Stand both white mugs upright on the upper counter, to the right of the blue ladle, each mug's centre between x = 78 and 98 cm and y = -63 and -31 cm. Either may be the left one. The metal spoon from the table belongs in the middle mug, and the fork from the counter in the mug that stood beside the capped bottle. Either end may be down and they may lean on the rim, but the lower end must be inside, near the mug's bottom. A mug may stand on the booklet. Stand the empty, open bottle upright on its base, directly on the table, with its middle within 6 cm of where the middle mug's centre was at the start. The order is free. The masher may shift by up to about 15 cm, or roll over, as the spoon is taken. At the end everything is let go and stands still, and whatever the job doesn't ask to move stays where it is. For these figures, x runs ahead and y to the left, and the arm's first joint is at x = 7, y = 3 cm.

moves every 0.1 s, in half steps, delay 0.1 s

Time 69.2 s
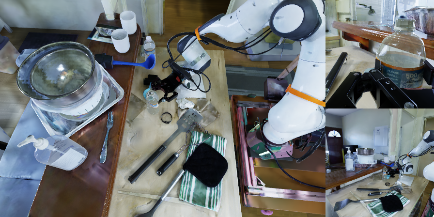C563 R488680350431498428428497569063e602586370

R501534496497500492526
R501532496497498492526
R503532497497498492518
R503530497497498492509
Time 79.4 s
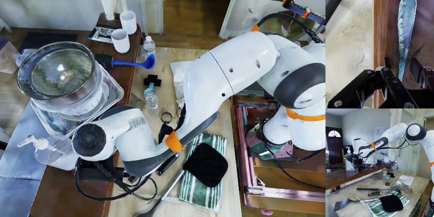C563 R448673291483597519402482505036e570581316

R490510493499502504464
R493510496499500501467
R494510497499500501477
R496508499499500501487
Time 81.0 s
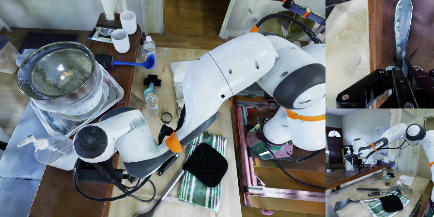C563 R446673290480596518402479506011e569581316

R517434491
R518450493
R520462494497502494490
R520468494497502494490
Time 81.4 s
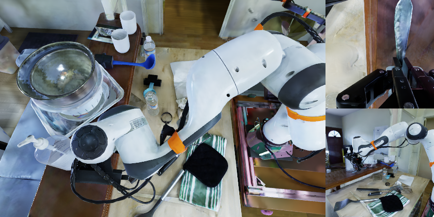C563 R446668289478596519403477505011e571580315

R518468495497500494490
R515468495
R511476497
R506486500
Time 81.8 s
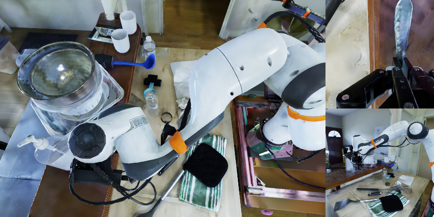C563 R447665288480596518402479506011e572579315

hold
R499506504
R497508503
R497508500
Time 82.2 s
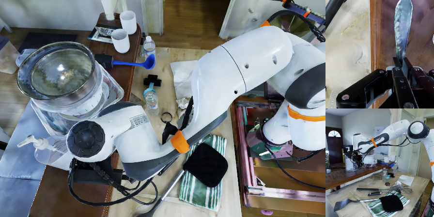C563 R448663288481596518402479506011e573578315

R497508497
R499506496
R499506496
R497504497
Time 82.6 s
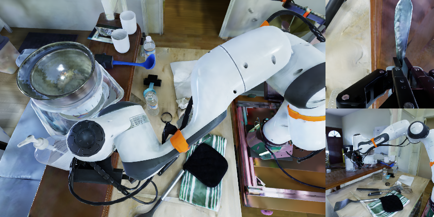C563 R448664288481597518402480506011e573578315

hold
hold
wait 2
R507484524
R521470548501502504490
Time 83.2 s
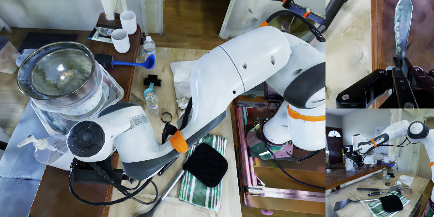C563 R448665288481597518402480506011e573578315

R529458565
R541450579503504506490
R549448581503504506490
R552452581502504507490
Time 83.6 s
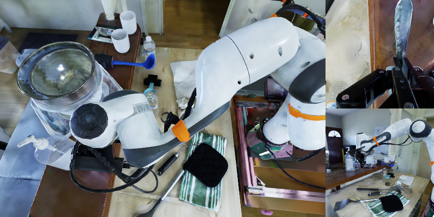C563 R449660297480596518403478508011e577575317

R552454581502502507490
R551456585502504507490
R548458585503504508490
R544458587502504510490
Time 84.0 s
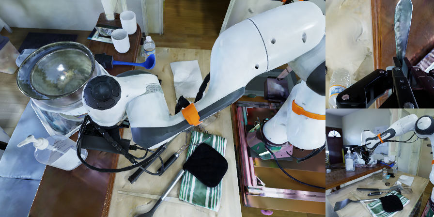C563 R454653309478596518404476510011e585570319

R541458590500506508490
R540458588500506508490
R535458590499506510490
R533458590497508511490
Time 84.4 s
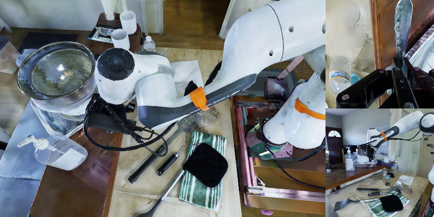C563 R457648322475595517405472513011e592566319

R533460587497508511490
R528460589496508510490
R527460590495510511490
R524462587495510511490
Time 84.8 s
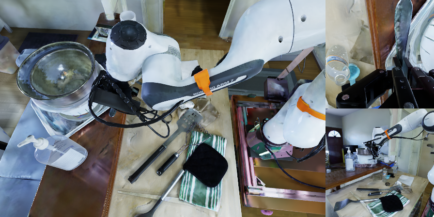C563 R459642335471594516407468518011e597564320

R520462589493510513490
R518462587493510513490
R516464585493512513490
R513464587492512514490
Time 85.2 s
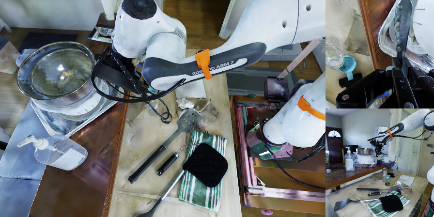C563 R460637349466593513410464525011e600563321

R510464588489514514490
R509464586489514514490
R503464589489516514490
R499462591488516516490
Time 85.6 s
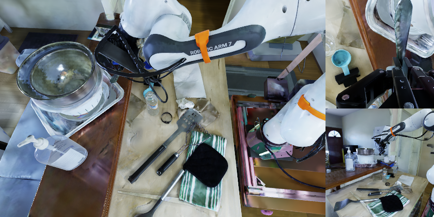C563 R461634362461592510415460534011e601562323

R494464586486516514490
R489466589485516516490
R482468591483516517490
R477472589483516517490
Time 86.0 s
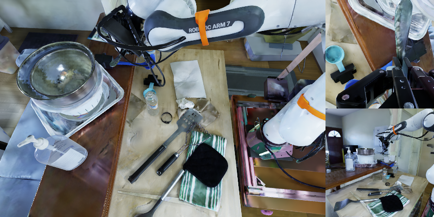C563 R462629375455589507421457545011e601563326

R473474594483518517490
R472476595480520517490
R470476594480520517490
R471476597479522519490
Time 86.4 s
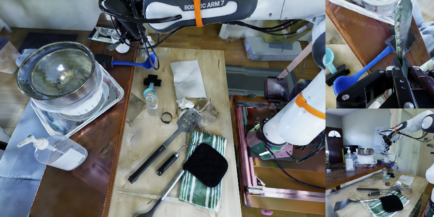C563 R460626388449586504430456556011e599565330

R469478598479522519490
R469478592479522519490
R466480595479522519490
R465480597478524520490
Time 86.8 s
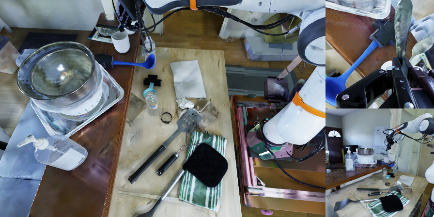C563 R458623402442581501441457568011e596567336

R469484575483520517490
R469484575482522516490
R467484577479524516490
R466482587476526519490
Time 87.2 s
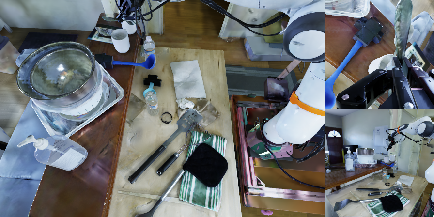C563 R455622413435576500452459577011e593571342

R466484595475530520490
R465486600473530522490
R462488600471532522490
R461488598471532522490
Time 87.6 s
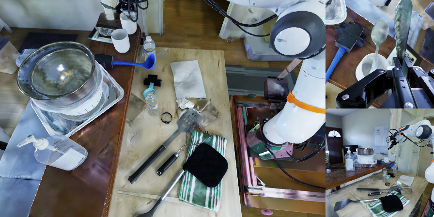C563 R452620426428570500467465588011e590576349

R459490600471534522490
R459490600471534522490
R459492600469534523490
R459492600471534525490
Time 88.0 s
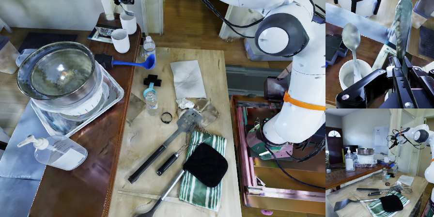C563 R449619440422562503484476596011e586584356

R459494600471536525490
R458498598468536525490
R458502598468536525490
R466526570479526519490
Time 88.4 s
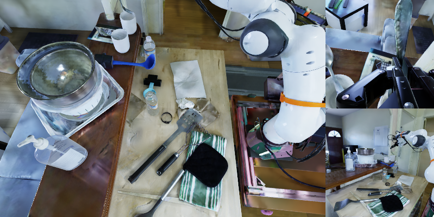C563 R446620454416554508503490599011e581593363

R474550541487516513490
R480566514493508507490
R486570500497504503490
R490568493
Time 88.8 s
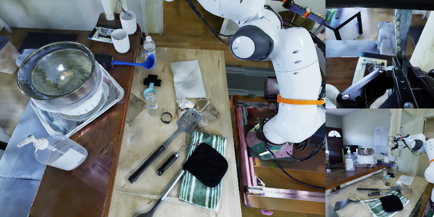C563 R444628462414550511512499599011e578602367

R496562490
R500554489
R503536489
R503530489
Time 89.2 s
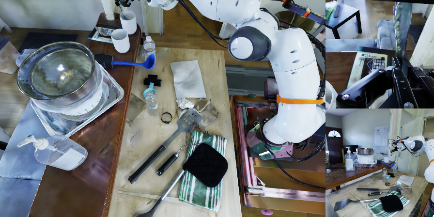C563 R443637462414549512513499599011e578603367

R501526487
R501526487
R500526489
R500524489
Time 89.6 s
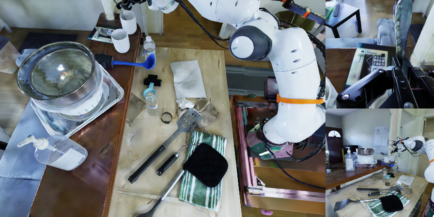C563 R444641462414549512513499599011e578603368

R500524489
R500524489
R500520489
R498514490500500500530
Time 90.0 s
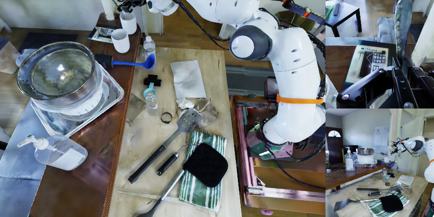C563 R444644462414549512513499599011e578604368

R498508490501500501530
R498506490500500500528
R498508490500500500518
R498508490501500499509
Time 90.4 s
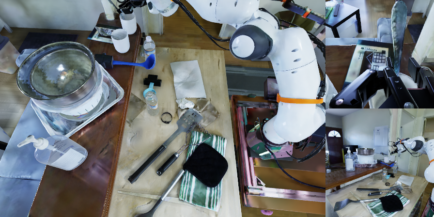C563 R444644462414549512513499599035e578604368

R500506492
R501502493
R501500496
R501496496
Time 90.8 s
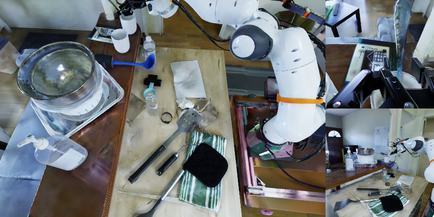C563 R444645461414549512513498599040e578603368

R501496496
R501496496
hold
hold
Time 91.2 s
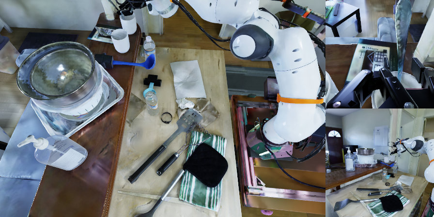C563 R444645461414549512513498599040e579603368

hold
hold
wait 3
R525486500
R552470495
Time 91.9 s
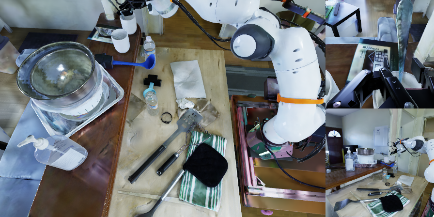C563 R444645461414549512513498599040e579602367

R568462490
R582438484499498499507
R587420479499498499507
R577402472496496499538
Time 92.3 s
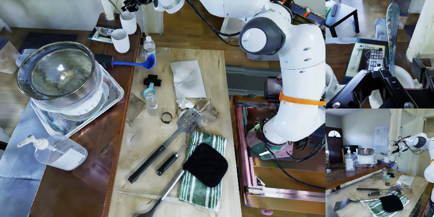C563 R452638462414548515515497599045e584594366

R567390465496494499533
R545422465496494499529
R526458470494494497520
R511494477493496496511
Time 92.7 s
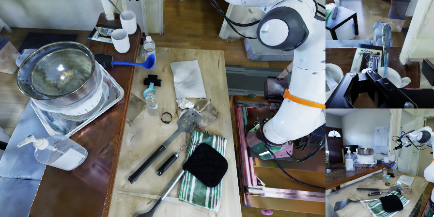C563 R461623461413548515515495599074e591584361

R503510486491496497500
R500512492493496499500
R498506493493498499500
R499500496
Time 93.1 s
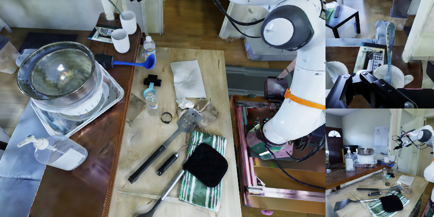C563 R462623459414549514514497599080e592582360

R499496499
R499496499
R499494501
R499494501
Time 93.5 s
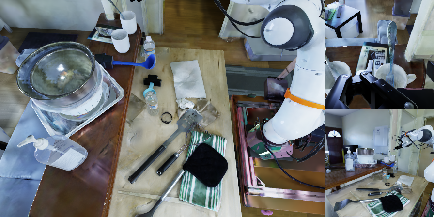C563 R462624458414549512514499599080e593582360

R497494503
R497496503
hold
hold
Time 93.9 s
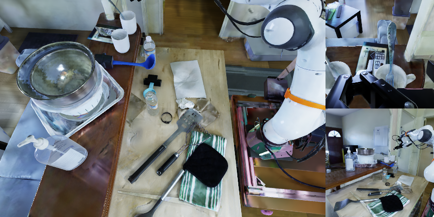C563 R462623458414549512513499599080e593582360

hold
hold
hold
hold
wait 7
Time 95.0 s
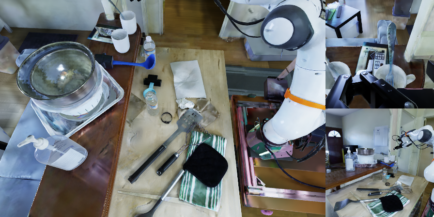C563 R462623458414549512513499599080e593582360

hold
hold
hold
hold
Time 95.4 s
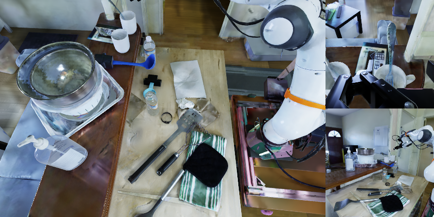C563 R462623458414549512513499599080e592582360

done
